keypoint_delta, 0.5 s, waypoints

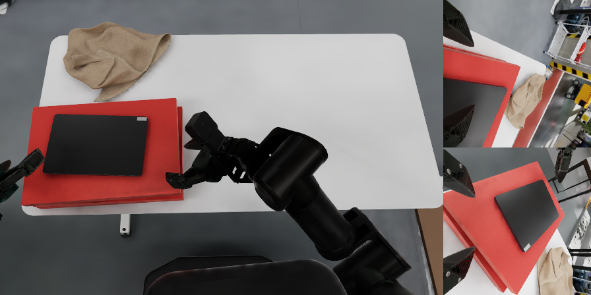R -105 757 225, -70 68 21, 46 21 86, 85. L -465 753 244, 8 61 79, 91 -37 20, 96. Camera 884, 2 95 33, 100 -2 0

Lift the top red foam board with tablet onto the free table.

R498509506498498495501500503 L502508506501499501501499501
